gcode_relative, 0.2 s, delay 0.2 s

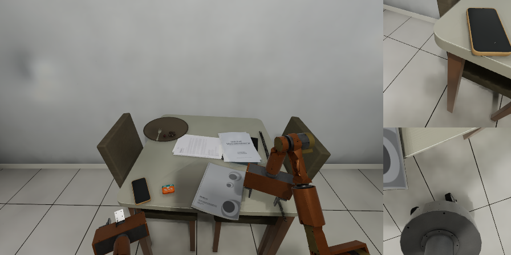R 503 -270 150, 8 -3 -100, -41 -91 0, 83. L 465 261 111, 79 33 -51, 39 -92 0, 84. Base. Head 0 32. Camera 66 3 760, 84 -1 -54, -2 -100 -1

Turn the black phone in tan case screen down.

M100 (base) 10.2 -0.6 0.0
